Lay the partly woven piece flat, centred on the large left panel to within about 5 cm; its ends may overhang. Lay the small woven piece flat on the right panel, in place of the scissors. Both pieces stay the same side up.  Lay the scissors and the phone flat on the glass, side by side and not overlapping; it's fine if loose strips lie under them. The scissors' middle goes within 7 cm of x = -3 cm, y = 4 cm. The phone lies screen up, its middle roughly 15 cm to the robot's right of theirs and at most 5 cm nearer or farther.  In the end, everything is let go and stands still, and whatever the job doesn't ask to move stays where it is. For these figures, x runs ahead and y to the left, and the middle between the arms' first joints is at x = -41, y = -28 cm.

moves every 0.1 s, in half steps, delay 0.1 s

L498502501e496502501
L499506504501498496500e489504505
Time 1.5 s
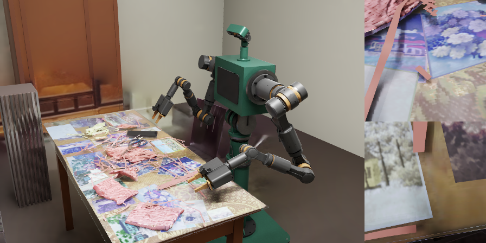C520 R460697795449584483467498594072e532700835 L512693588412538470467499595072e641700632

L498510509503496491500e476508511
L494510514505496488500e463510517
L493510519504494486500e454512522
L492508523506494486500e445512525
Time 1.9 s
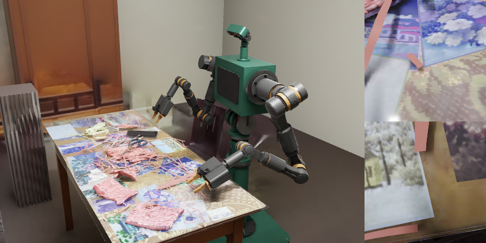C520 R460697795449584483466498594072e532700835 L511696590417546469465500594072e635702635

L492506529510494485500e435510528
L495500533509492483500e427508530
L498496536509492483500e424504531
L499490540511494482500e422500533
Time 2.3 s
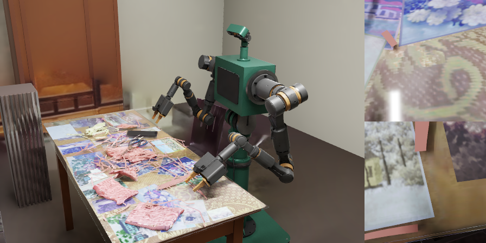C520 R460697795449584483466498594072e532700835 L510697597426558468459499591072e621704641

L504486541511494482500e420496532
L506480542510494485500e426492530
L509480543511496486500e435490528
L510480541511498488500e439488526
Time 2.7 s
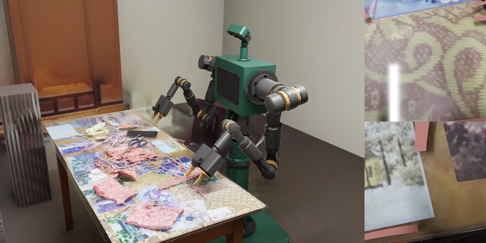C520 R460697795449584483466498594072e532700835 L512694606436571469455498589072e604703647

L513482536509498489500e449486524
L511484530508498491500e458488521
L509486522507498494500e471490515
L506492513e483494507
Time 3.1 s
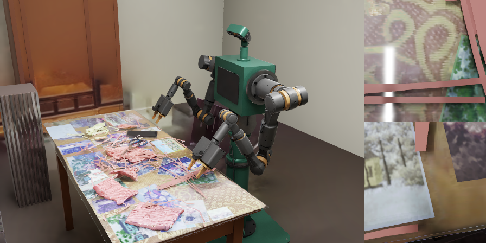C520 R460697795449584483466498594072e532700835 L514691613442577473453496588072e594700652

L502498506e499500502
hold
L504504499
L504504499
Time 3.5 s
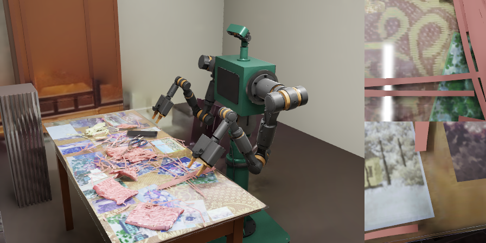C520 R460697795449584483466498594072e532700835 L514690614443578474453495588072e591699653

L504502499
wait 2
L499508511503498495500e492496507
L497524538513494480500e467484522
L498536571521488465500e437468540
L501530594525484457500e424454552
L509516600524486453500e426448553
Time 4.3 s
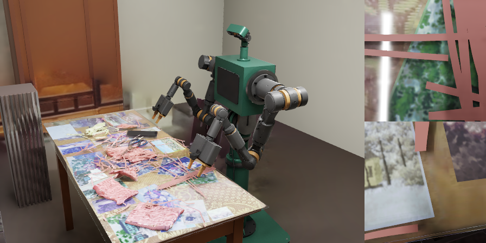C520 R460697795449584483466498594072e532700835 L515696625461590480446496584072e583695658

L511498586519490459500e435448547
L510492553512494476500e460466528
L502494522506498492500e484486511
L499498504
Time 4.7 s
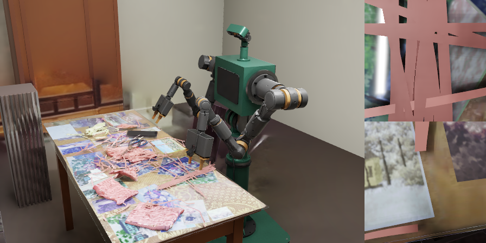C520 R460697795449584483466498594072e532700835 L517697640485598489440500580072e572686666

hold
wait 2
L499508498
L499516498500498500500
L501516498
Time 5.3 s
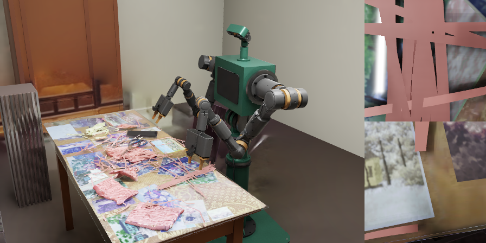C520 R460697795449584483466498594072e532700835 L517697640485598490440499580072e572686666

L502514499
L500514500
L499512498
L501510498
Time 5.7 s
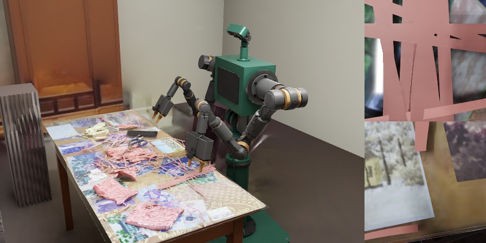C520 R460697795449584483466498594072e532700835 L517700640485598490440499580072e574687667

L502510499
L500510500
L500508500
L500506500499498498500
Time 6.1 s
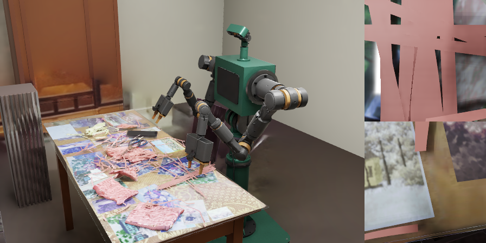C520 R460697795449584483466498594072e532700835 L517702640486598490439499580072e576688666

L500506500
L500506500
L502506499
L500506500
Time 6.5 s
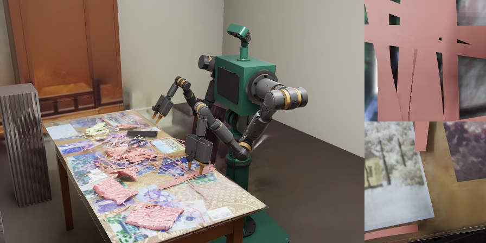C520 R460697795449584483466498594072e532700835 L517703640486599490439500579072e576689667

L500508500
L500506500
L500506500
L500508500
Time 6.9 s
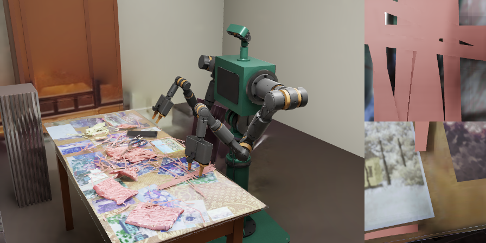C520 R460697795449584483466498594072e532700835 L517705640486599490439500579072e577689667

L502508499
L502506499
hold
hold
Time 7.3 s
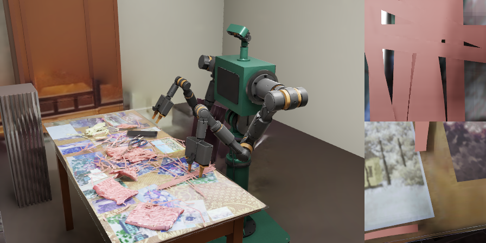C520 R460697795449584483466498594072e532700835 L517706640486599490439500579072e578689667

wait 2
L500500500500500500495
L500500500500500500495
L500500500500500500493
L500500500500500500493
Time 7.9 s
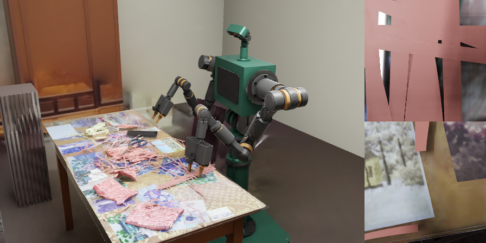C520 R460697795449584483466498594072e532700835 L517706640486599490439499579067e578689666

L500500500500500500493
L499500498500500500493
L500500500500500500493
L500500500500500500493
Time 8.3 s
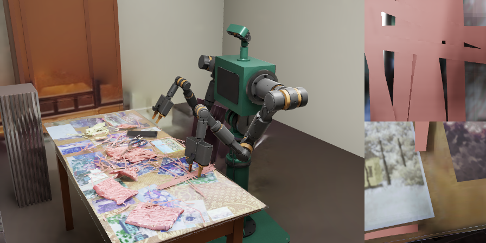C520 R460697795449584483466498594072e532700835 L517706640486598490439499579059e578689666

L500500500500500500493
L500498500500500500495
L500500500500500500507
L500490500
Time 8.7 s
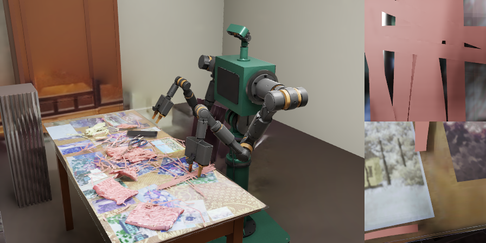C520 R460697795449584483466498594072e532700835 L517706640486599490439499579057e578689666

L500480500
L498476501
L498476501
L498486501
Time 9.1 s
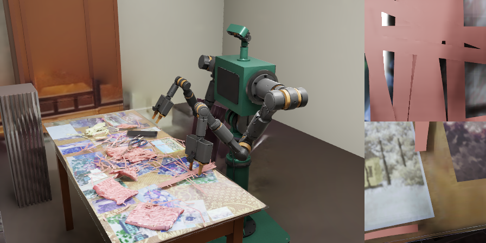C520 R460697795449584483466498594072e532700835 L518703640487599490439500579057e576688666

L498496501
hold
hold
L497498490498502501500e496500495
L488492468496504499500e480496483
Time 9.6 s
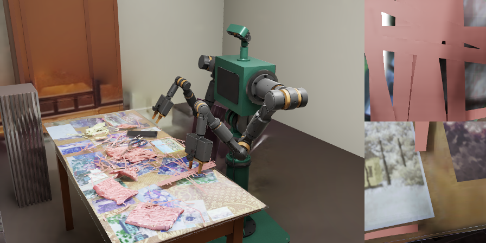C520 R460697795449584483466498594072e532700835 L517702640487599490439500579057e574688666

L479484442495506497500e459490468
L469474417493508496500e443482454
L464462400493510496500e430472446
L464450392497510497500e422462440
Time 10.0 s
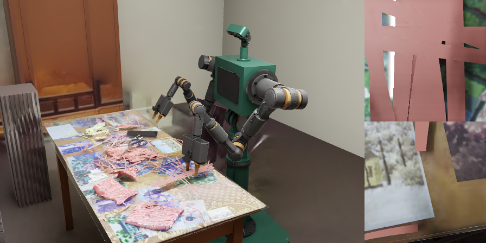C520 R460697795449584483466498594072e532700835 L512698626488598486444505583057e566685659

L467442395500510500500e424452439
L469436401503510503500e426446441
L474438414506510505500e434442447
L482444432506508505500e446446458
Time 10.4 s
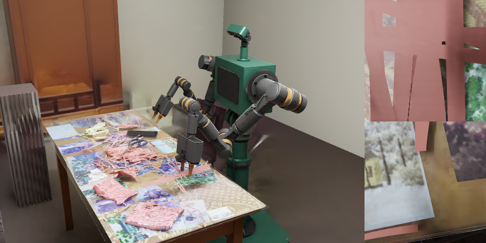C520 R460697795449584483466498594072e532700835 L506686604488599488452505588057e551675647

L488456451506506505500e460456470
L492474473506504505500e478474482
L497490490e491490492
L499496498
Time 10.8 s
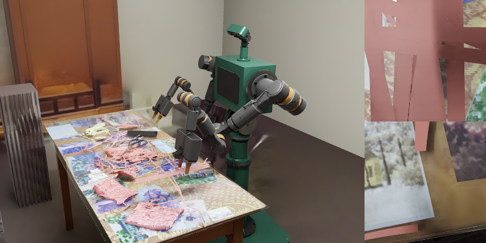C520 R460697795449584483466498594072e532700835 L504679596484599493456500590057e543668641

hold
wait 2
L494504487498502499500e498498494
L483510455495504497500e494492479
L474520418494508495500e486484460
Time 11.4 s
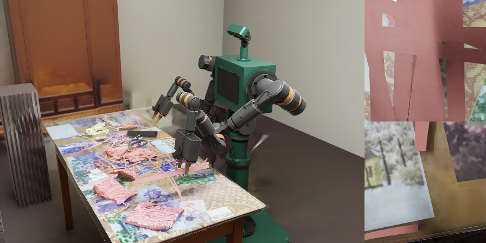C520 R460697795449584483466498594072e532700835 L503679593485599492457501590057e542667639

L469530388494510493500e482474445
L466538372496512495500e479466437
L469542374501514498500e479460435
L473544387505514503500e481456437
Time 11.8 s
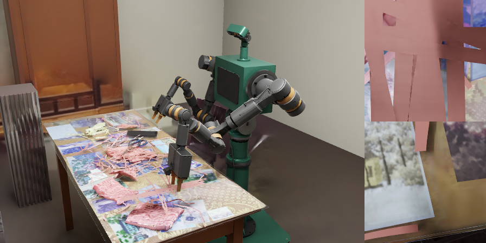C520 R460697795449584483466498594072e532700835 L495687569488599490466506594057e539661629

L477542409508514506500e484460446
L480534433506512507500e489466457
L487518464504504505500e495480476
L497506488e497492490
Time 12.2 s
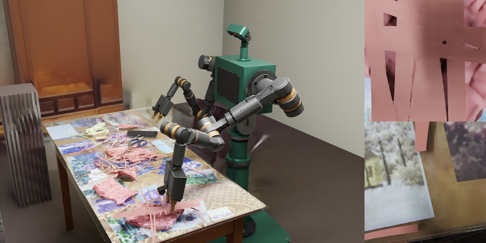C520 R460697795449584483466498594072e532700835 L491695552484599495475501597057e536655619

hold
hold
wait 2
L500504500
L500508500
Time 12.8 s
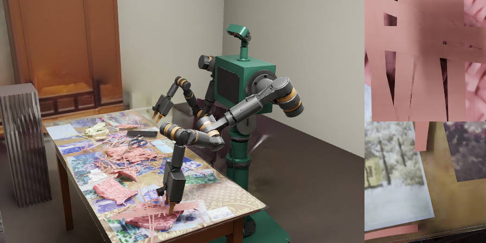C520 R460697795449584483466498594072e532700835 L490695551483598496476500597057e536653618

L502510499
L502508499
L501508502
L500508500
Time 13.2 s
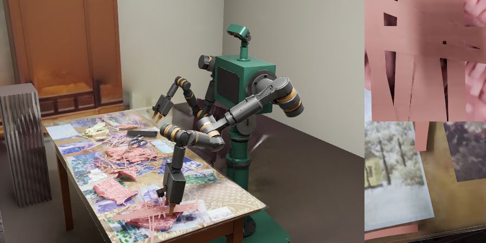C520 R460697795449584483466498594072e532700835 L490697551483598496475500597057e536654618

L500506500
L500504500
L500506500
L500508500
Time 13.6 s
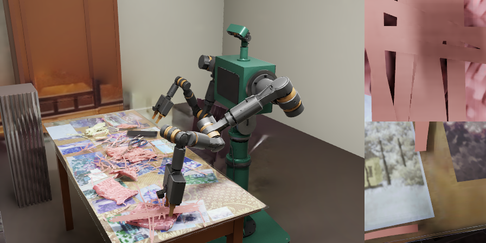C520 R460697795449584483466498594072e532700835 L490698551483598496476500597057e537655618

L501508502
L501506502
L500506500
L500508500
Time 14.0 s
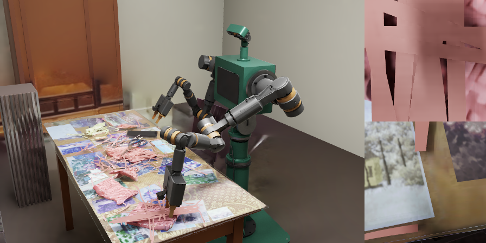C520 R460697795449584483466498594072e532700835 L490699551483598496476500597057e537655618

L500506500
L502504499
hold
hold
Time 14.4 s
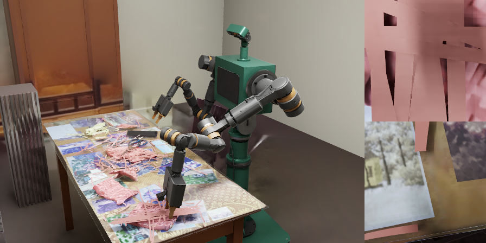C520 R460697795449584483466498594072e532700835 L490700551483598496476500597057e537656618

hold
hold
L500500500500500500514
L500500500500500500511
hold
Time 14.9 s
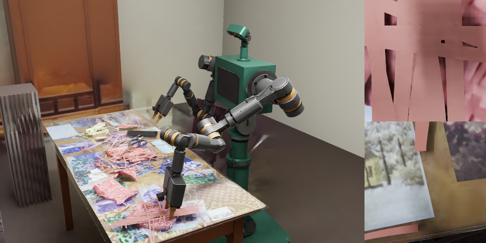C520 R460697795449584483466498594072e532700835 L490700551483598496476500597066e537656618

hold
hold
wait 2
L500488500
L500476500
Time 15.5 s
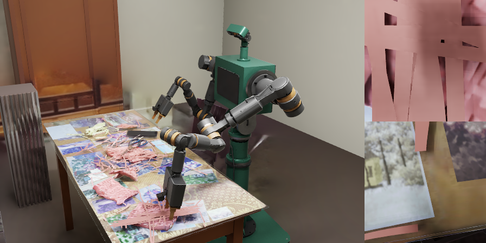C520 R460697795449584483466498594072e532700835 L490700551483598496476500597068e537655618

L498470501
L498470501
L498472499
L499472498
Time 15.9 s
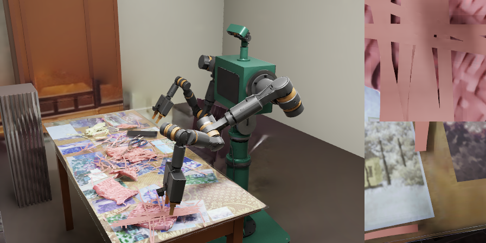C520 R460697795449584483466498594072e532700835 L490695551483598496476499597068e536653618

L500484500
L500494500
hold
hold
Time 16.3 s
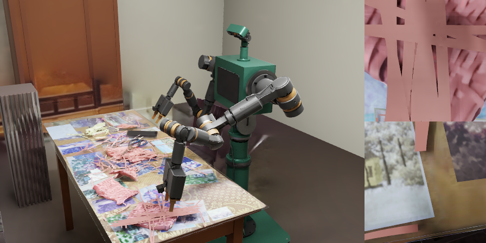C520 R460697795449584483466498594072e532700835 L490692551483598496475500597068e535652617

hold
L494498500498502501500e499500498
L475494505497508503500e500500500
L452486514494514508500e501502502
L430478523491518511500e499504504
L409474537487524514500e500504506
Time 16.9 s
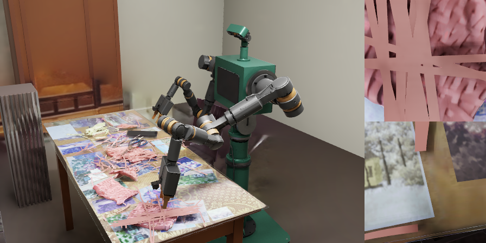C520 R460697795449584483466498594072e532700835 L482689553478597494483503598068e535652617

L392470557487530519500e499506511
L382468581489534520500e499506511
L374464604490538522500e497504511
L374466631492544521500e498506515
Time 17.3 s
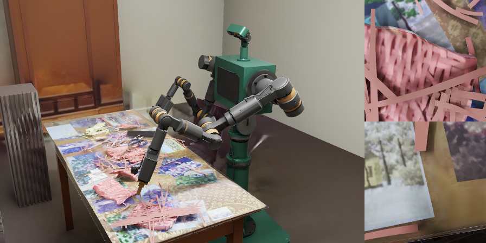C520 R460697795449584483466498594072e532700835 L458682567462592492505511599068e535653619

L381470660494546521500e496504516
L395478688497546520500e497506520
L412486712501550516500e496506522
L436496728505550515500e497506524
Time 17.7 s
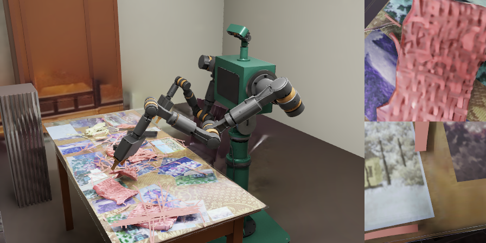C520 R460697795449584483466498594072e532700835 L433676604447585506537517591068e534654623

L460504739508548512500e497506526
L487516744509548508500e498504528
L513520734509544503500e498502528
L537528729512542499500e498502528
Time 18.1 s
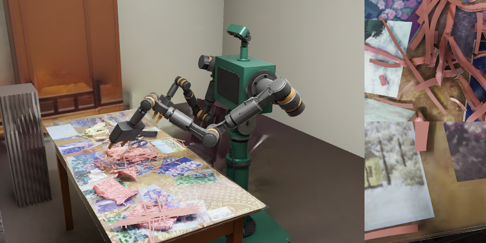C520 R460697795449584483466498594072e532700835 L426676656446579530566516574068e534655628

L551530706512540499500e499502525
L563532686512534497500e499504525
L574534664508530493500e501504525
L576534642508528491500e501502525
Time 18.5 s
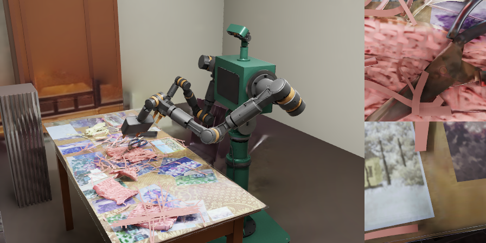C520 R460697795449584483466498594072e532700835 L438683700460576551584509553068e534656634

L567528614508522493500e501502518
L558524589507516494500e502502514
L543518560503510495500e501500512
L524510532501506498500e500500508
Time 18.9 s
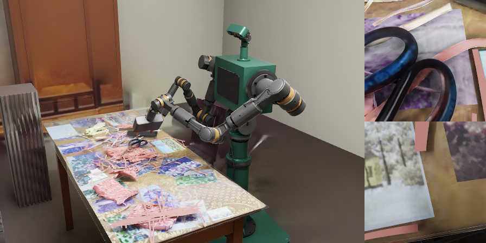C520 R460697795449584483466498594072e532700835 L451688723472575561592502540068e534656638

L509504510e501500502
hold
hold
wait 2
L500510500500500500461
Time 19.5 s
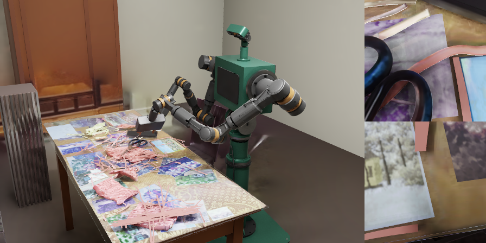C520 R460697795449584483466498594072e532700835 L453689726474575561592501538068e534656638

L498518501500502500461
L500518500499502498470
L500516500499500498482e510514518
L498514501500500500493e512516519
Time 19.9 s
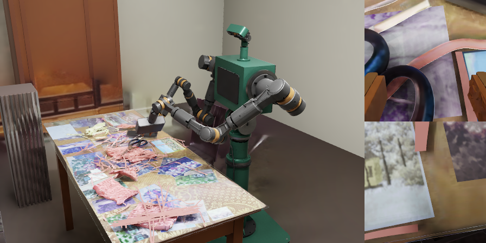C520 R460697795449584483466498594072e532700835 L453693726475575561593501538034e534657639

L501514504
L501512502
L500510500
L500510500500502500500
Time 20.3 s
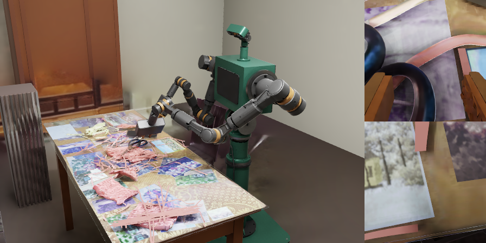C520 R460697795449584483466498594072e532700835 L453695726475575561593500538030e536659641

L500510500
L500508500e507508510
L500506500e508510512
L501506502
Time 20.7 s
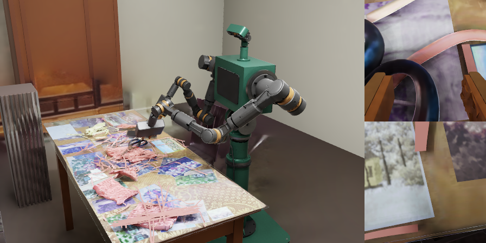C520 R460697795449584483466498594072e532700835 L453697726475575562593501537030e536660642

L500508500
L500508500
L500506500
L500506500
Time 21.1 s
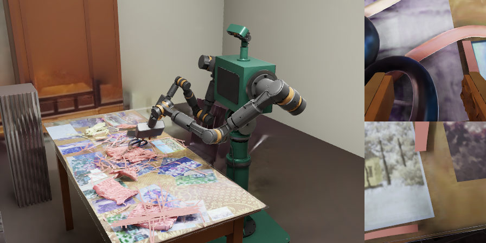C520 R460697795449584483466498594072e532700835 L453699726475575562593500537029e537660643

L500506500
L500508500
L500506500
L502508499
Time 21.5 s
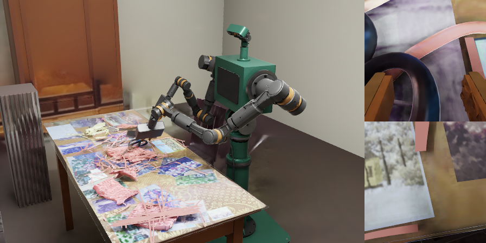C520 R460697795449584483466498594072e532700835 L453700726475575562593500537029e537661643

L500506500
hold
hold
hold
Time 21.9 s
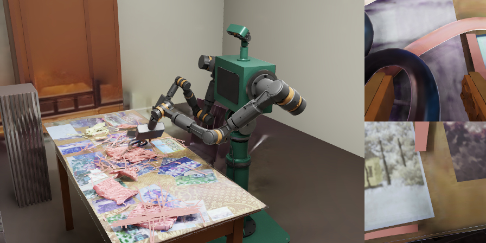C520 R460697795449584483466498594072e532700835 L453701726475575562593500537029e537661643

hold
L500500500500500500491
L500500500500500500491
L500500500500500500484
L500500500500500500485
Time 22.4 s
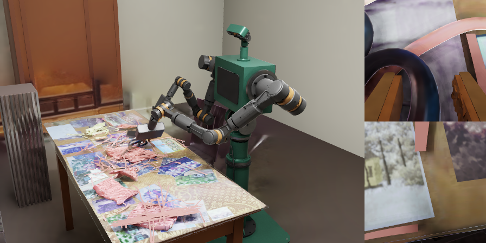C520 R460697795449584483466498594072e532700835 L453701726475575562593500537018e537661643

L500500500500500500489
L500500500500500500494
L500500500500500500494
L500490500500500500493
